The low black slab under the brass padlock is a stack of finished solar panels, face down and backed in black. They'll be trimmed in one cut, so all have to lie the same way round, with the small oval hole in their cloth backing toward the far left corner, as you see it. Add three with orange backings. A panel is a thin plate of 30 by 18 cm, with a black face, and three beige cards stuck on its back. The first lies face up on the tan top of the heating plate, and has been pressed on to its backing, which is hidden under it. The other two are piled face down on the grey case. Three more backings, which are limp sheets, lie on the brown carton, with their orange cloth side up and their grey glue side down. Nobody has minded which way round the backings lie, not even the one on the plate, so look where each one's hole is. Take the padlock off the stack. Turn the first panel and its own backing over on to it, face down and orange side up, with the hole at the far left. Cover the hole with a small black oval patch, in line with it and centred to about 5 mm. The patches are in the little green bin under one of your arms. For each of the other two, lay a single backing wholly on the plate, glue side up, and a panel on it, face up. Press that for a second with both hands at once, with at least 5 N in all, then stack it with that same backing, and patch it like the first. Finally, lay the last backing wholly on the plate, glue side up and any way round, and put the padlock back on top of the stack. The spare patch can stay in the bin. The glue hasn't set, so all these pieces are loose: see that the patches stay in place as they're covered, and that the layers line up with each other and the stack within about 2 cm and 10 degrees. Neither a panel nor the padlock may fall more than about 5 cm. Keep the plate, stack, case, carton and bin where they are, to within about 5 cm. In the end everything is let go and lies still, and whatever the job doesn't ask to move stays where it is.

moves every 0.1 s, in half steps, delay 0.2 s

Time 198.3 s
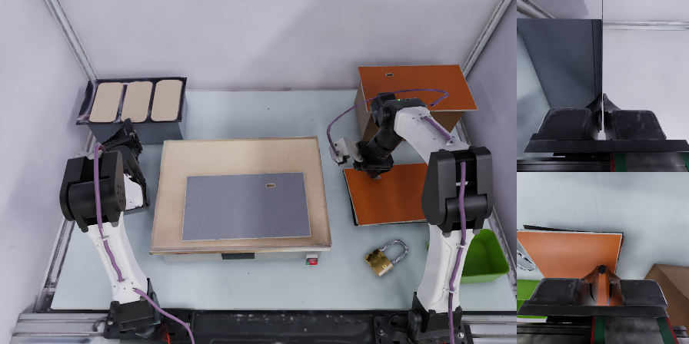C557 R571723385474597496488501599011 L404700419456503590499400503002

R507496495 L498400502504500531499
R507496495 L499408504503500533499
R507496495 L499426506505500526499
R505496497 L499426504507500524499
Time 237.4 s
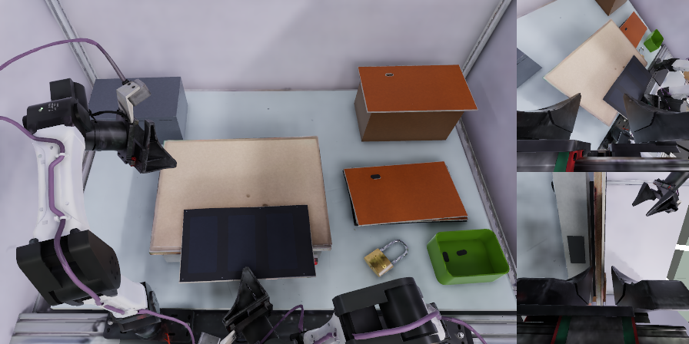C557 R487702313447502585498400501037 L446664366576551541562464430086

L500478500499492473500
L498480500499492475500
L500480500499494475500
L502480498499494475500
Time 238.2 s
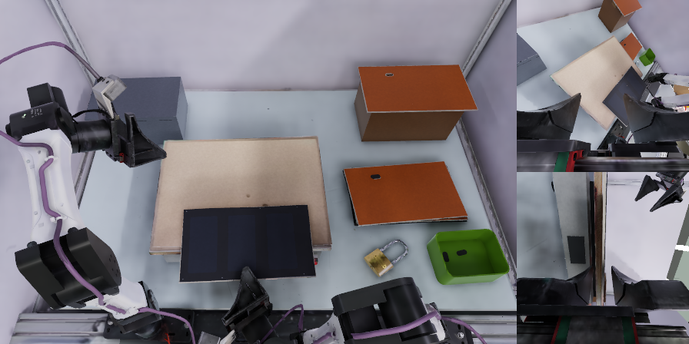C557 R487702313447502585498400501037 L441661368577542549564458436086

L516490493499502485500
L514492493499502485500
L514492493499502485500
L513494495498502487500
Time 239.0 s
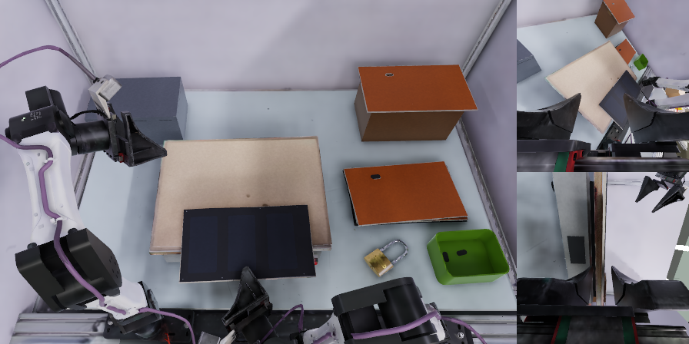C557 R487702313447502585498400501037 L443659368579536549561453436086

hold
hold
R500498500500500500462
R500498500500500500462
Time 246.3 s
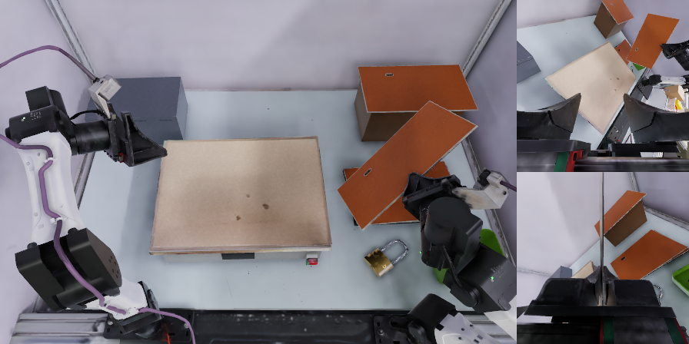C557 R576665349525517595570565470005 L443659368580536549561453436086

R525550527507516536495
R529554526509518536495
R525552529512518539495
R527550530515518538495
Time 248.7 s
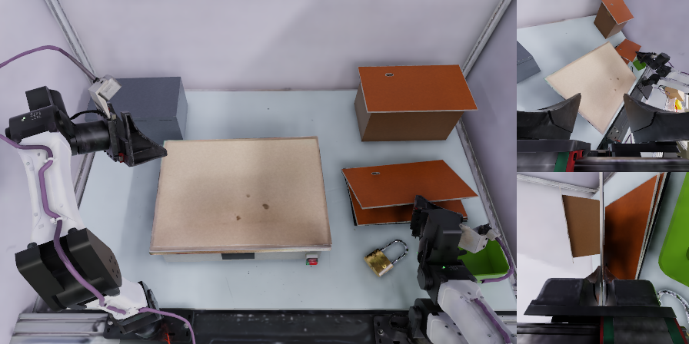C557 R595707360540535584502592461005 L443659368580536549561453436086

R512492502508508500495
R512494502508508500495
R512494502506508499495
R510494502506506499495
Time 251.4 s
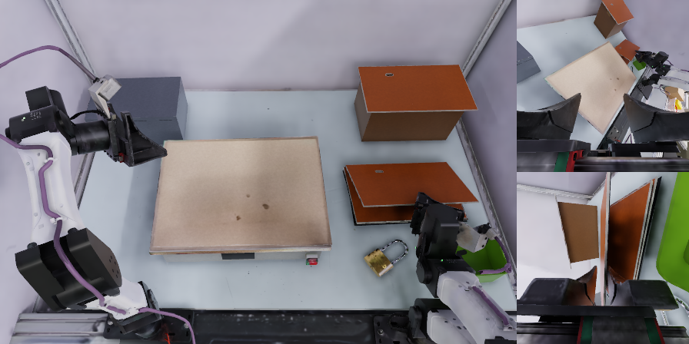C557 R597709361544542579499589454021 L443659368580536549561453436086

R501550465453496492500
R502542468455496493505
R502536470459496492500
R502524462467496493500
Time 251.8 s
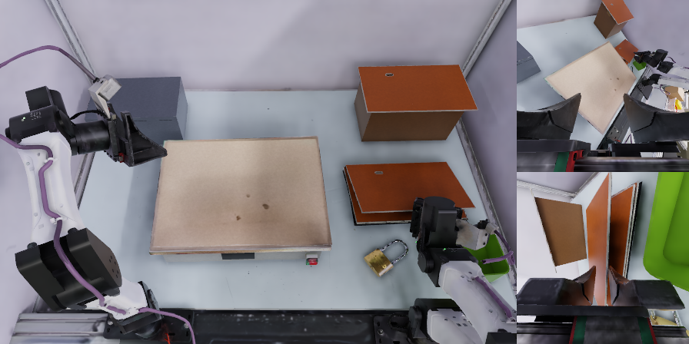C557 R597715358544555571500579438026 L443659368580536549561453436086

R502512451475496493500
R504486452483496494500
R504464458487496493500
R503454466484490489500
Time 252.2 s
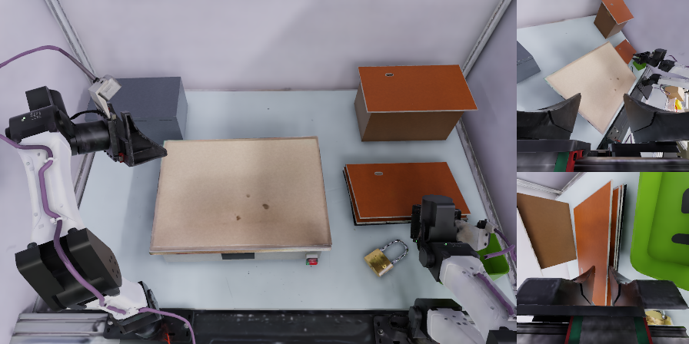C557 R597716354544561566502573432028 L443659368580536549561453436086

R504452470480484486500
R503462474476474479500
R500468478473464474500
R496478481471454470500
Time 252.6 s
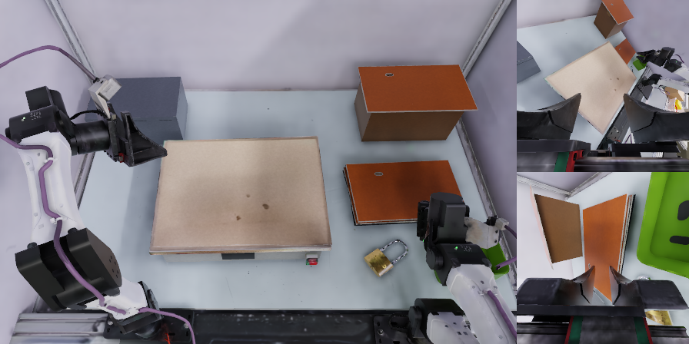C557 R597706353544558569508574433028 L443659368580536549561453436086

R493480484472448468500
R492478488474444468500
R489474492476442467500
R489470494478440467500
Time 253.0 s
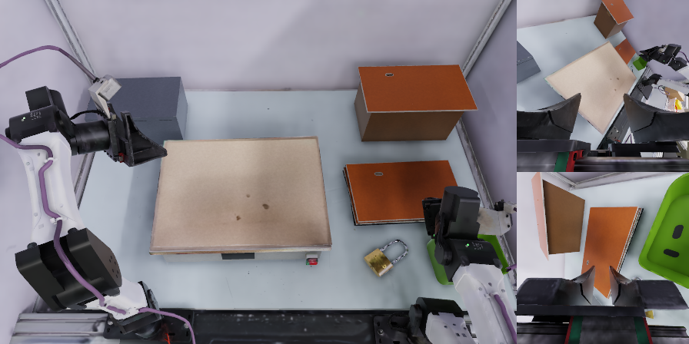C557 R598702353540558571526567430028 L443659368580536549561453436086

R487472493477440465500
R487476493476440467496
R487474495476440467500
R487478493476440467500
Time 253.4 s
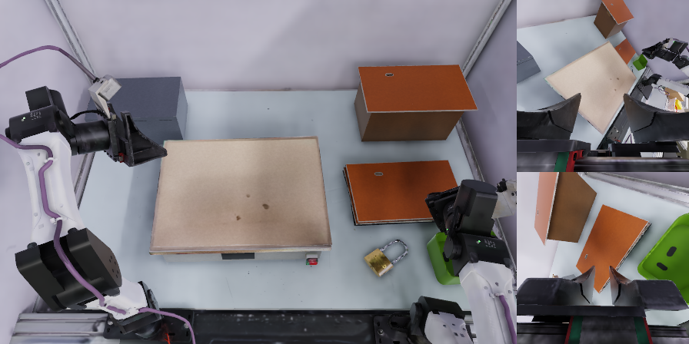C557 R598695353531556577554556437028 L443659368580536549561453436086

R487476493478440467500
R486476491480440467500
R486474491480440467500
R485472493480440467500
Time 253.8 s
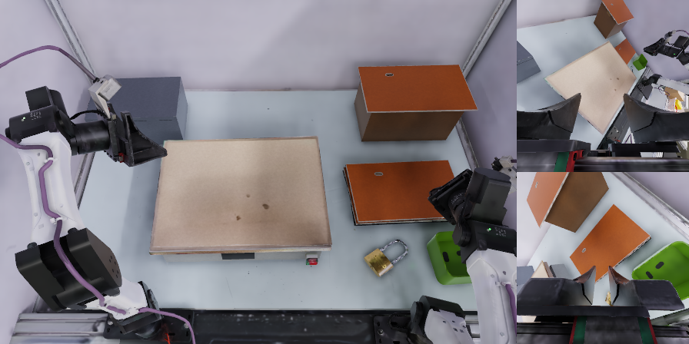C557 R599692355521559578575541449025 L443659368580536549561453436086

R485472493480440467500
R487474491480442467500
R488476489480442469500
R488476487480442469500
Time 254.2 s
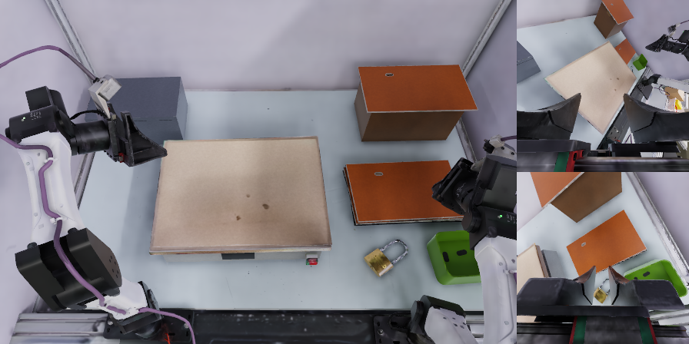C557 R598687356511561578591526467025 L443659368580536549561453436086

R486476487480440469500
R485476485482440470500
R485474485481440472500
R487486483484454480500
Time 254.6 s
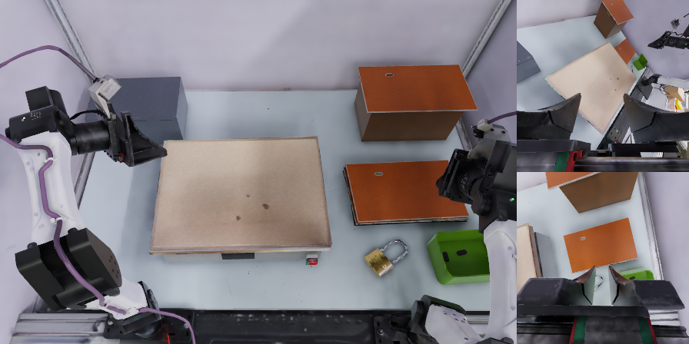C557 R599682357502565576599510489025 L443659368580536549561453436086

R487496483486468489500
R486506479489480496500
R486506481492488500500
R487502485493490503500
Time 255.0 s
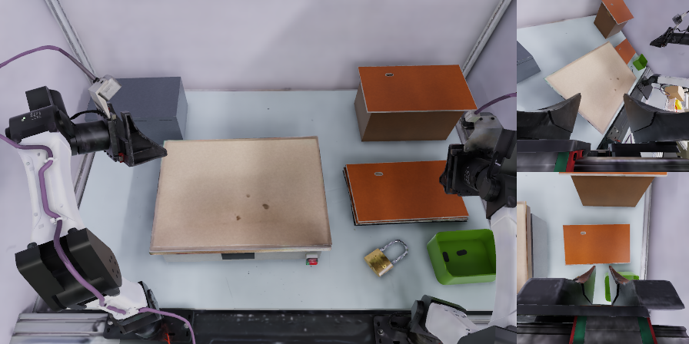C557 R599679357497568573600500503025 L443659368580536549561453436086

R487500485493492503500
R488498487495492503500
R491498492
R495500495
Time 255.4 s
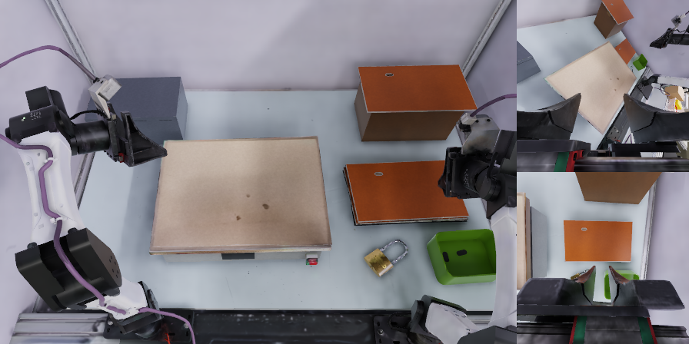C557 R597680355495570571600500507025 L443659368580536549561453436086

hold
hold
hold
hold
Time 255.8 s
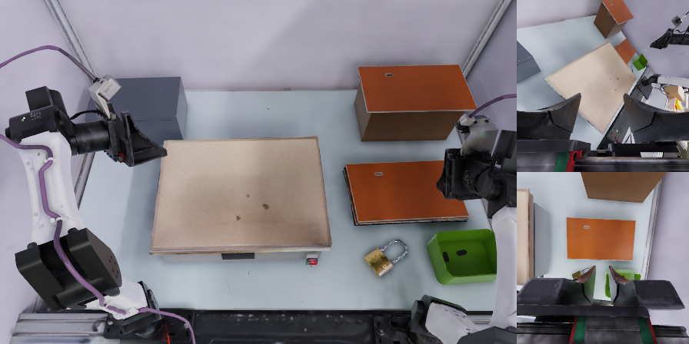C557 R597680355492571571600501509025 L443659368580536549561453436086

hold
R502498502
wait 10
R513522486494500499500
R524548472486498497500
R528566461480498496500
R524588450474492499500
R519592445472490498500
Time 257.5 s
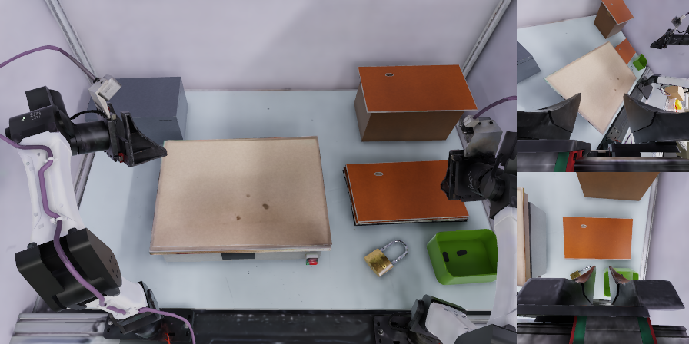C557 R601683353496572569600500506025 L443659368580536549561453436086

R520592443471488500500
R516596440469488502500
R514596440467486502500
R512594441467486503500
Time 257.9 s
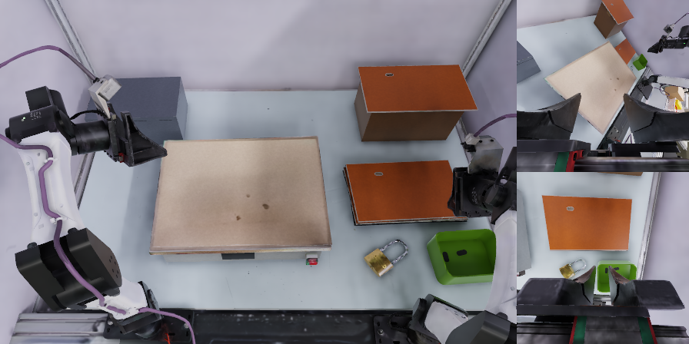C557 R606692347497578563600498507025 L443659368580536549561453436086

R504574452473488505500
R501564455476488505500
R496558458478490506500
R496558458478492506500
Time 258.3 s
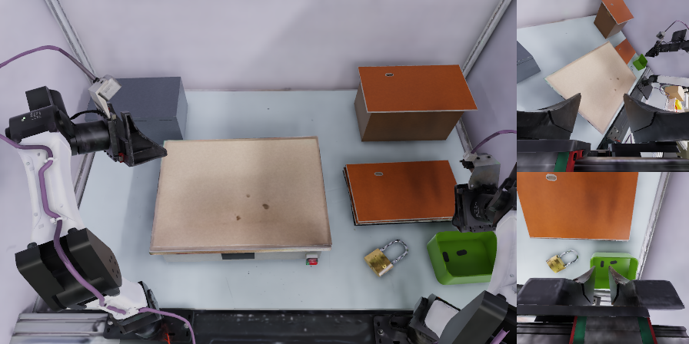C557 R610702341497585553599497510025 L443659368580536549561453436086

R494556460480492506500
R495548464482492507500
R494544468485494505500
R493540472485494505500
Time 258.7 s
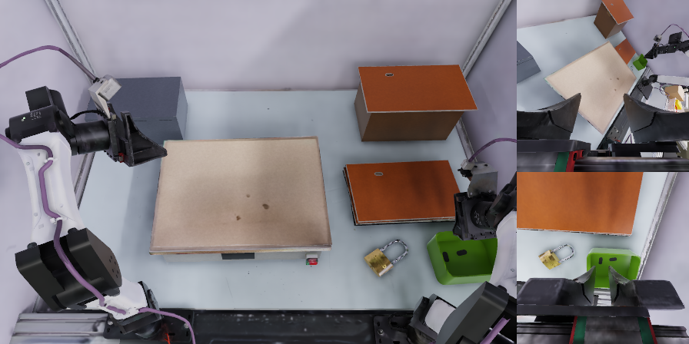C557 R612707338496587549599498512025 L443659368580536549561453436086

R491540472485494505500
R495538473485496505500
R495538473487496505500
R495534476487498504500
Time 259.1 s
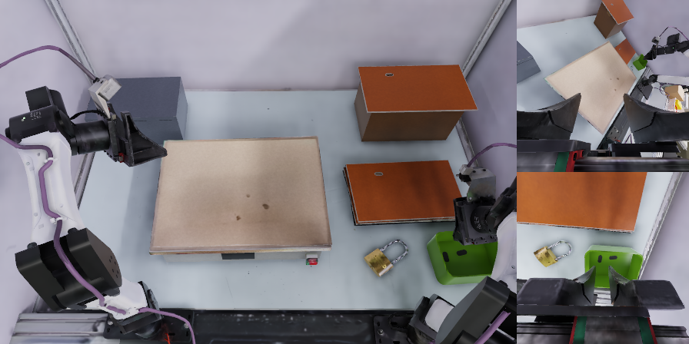C557 R612710336495589546599499513025 L443659368580536549561453436086

R492528478489498504500
R491524482489498504500
R489524482489498504500
R489524482489498504500
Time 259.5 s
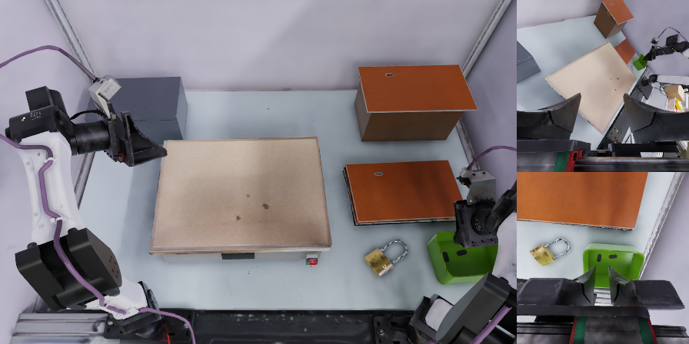C557 R613711336495589545599499513025 L443659368580536549561453436086

R489522482491498504500
R489520484491496504500
R492512488493498503500
R495506493
R495504493
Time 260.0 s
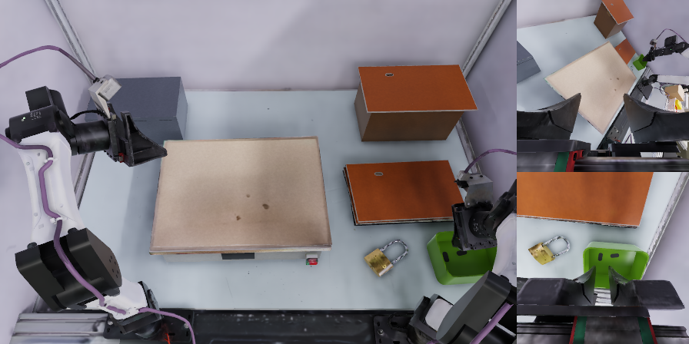C557 R612713334494590543599500514025 L443659368580536549561453436086

R495502495
R495502495
R495500497
R496500497
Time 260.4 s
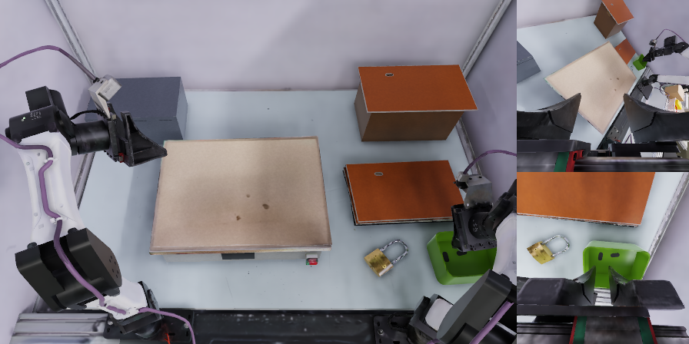C557 R612714334494591542599500514025 L443659368580536549561453436086

hold
hold
hold
hold
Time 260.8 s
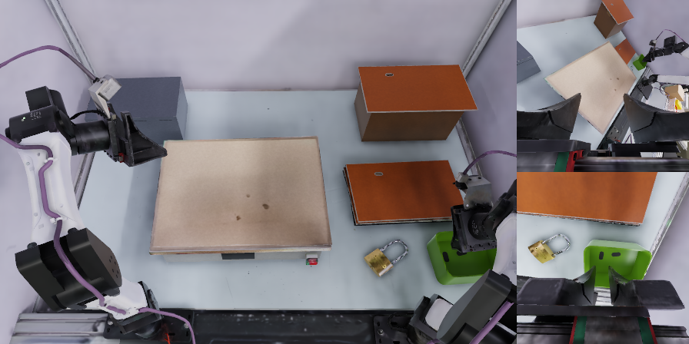C557 R612714333493591541599501514025 L443659368580536549561453436086

R500526500
R500550500500500502500
R502564500
R510548510
R516534520509498494500
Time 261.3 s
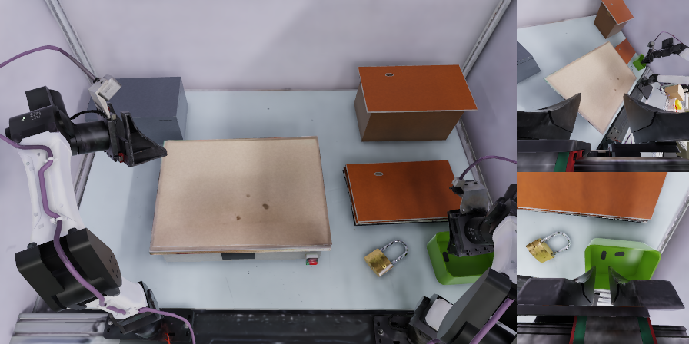C557 R610720330490592537599505514025 L443659368580536549561453436086

R520526524512498492500
R518526522509500494500
R516520520509500496500
R516514520509500496500
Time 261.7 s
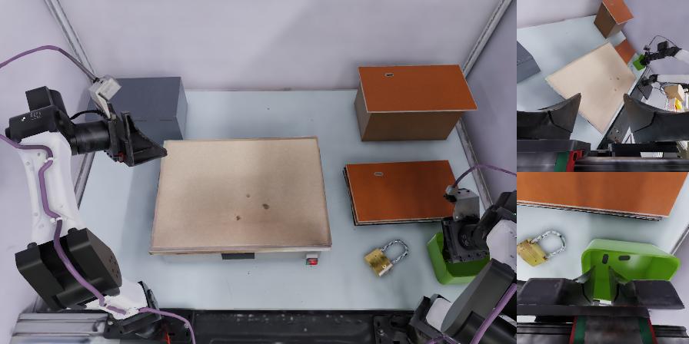C557 R610726330490592537599505515025 L443659368580536549561453436086

R515512517509500496500
R513512517509500496500
R511510515507500497500
R511508515507500497500
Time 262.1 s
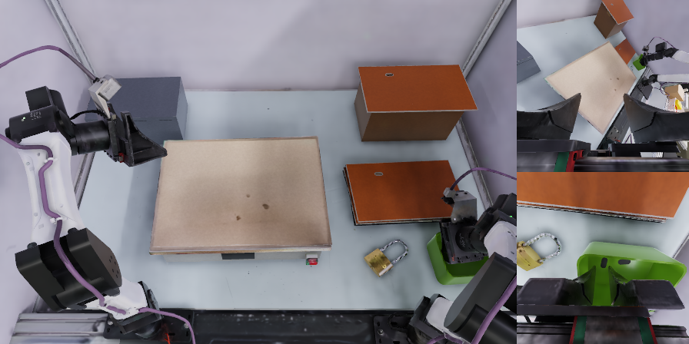C557 R610729331491592538599504515025 L443659368580536549561453436086

R511506515507500497500
R512506513507500497500
R510506512507500497500
R510506512507500497500
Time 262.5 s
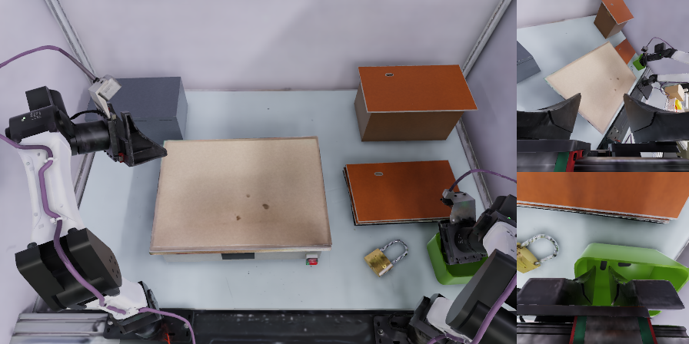C557 R611730331491592538599504515025 L443659368580536549561453436086

R510506512507500497500
R510506512507500497500
R510506512507500497500
R510506512507500497500
R510506512507500497500
R510506512507500497500
R510506512507500497500
R510506512507500497500
R510506512507500497475
R510506512507500497475
R506506509506500499484
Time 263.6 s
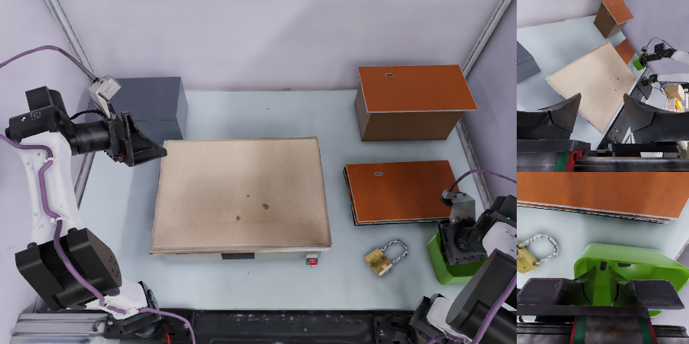C557 R611730332492592538599502515015 L443659368580536549561453436086

R505506507504500501488
R505506507504500501488
R503506507504500501488
R503506507
R503506507
R505506507
R503506507
R503506507
R503506507
R503506507
R503506507
R504486509
R504466509
R504446509
R506428509
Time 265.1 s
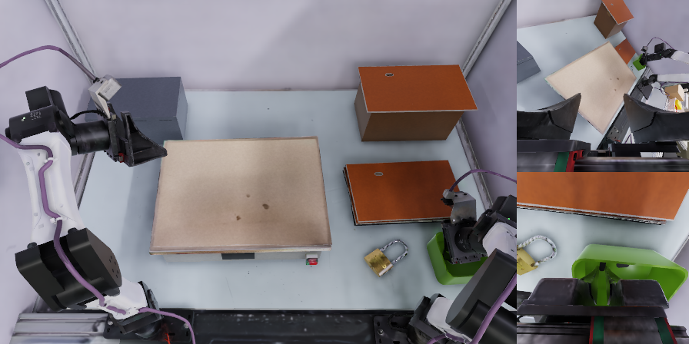C557 R611730332492592539599502515012 L443659368580536549561453436086

R503400515507498497490
R497384516504494499490
R483396523502482500490
R472416529500472502490
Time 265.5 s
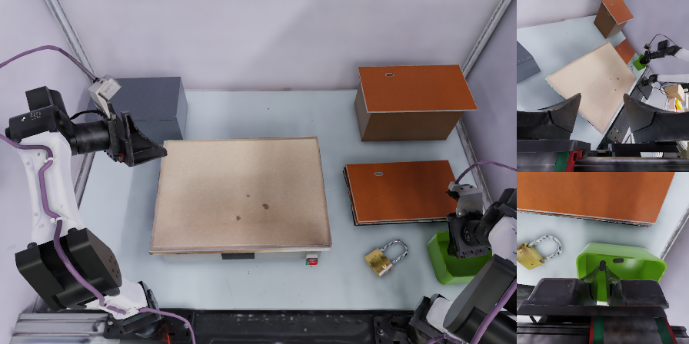C557 R613720334493591540599501515012 L443659368580536549561453436086

R456452538497460504490
R450476545497454505490
R452488556497450505490
R454488564501446504490
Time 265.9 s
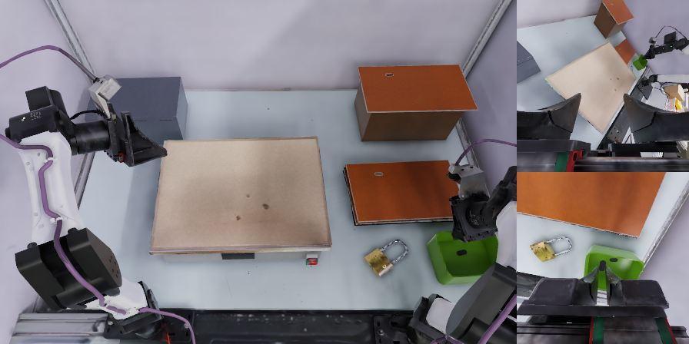C557 R609711340487592538595500531012 L443659368580536549561453436086

R458482569505446503490
R457482571507444504490
R455482571507444504490
R455482572505444503490
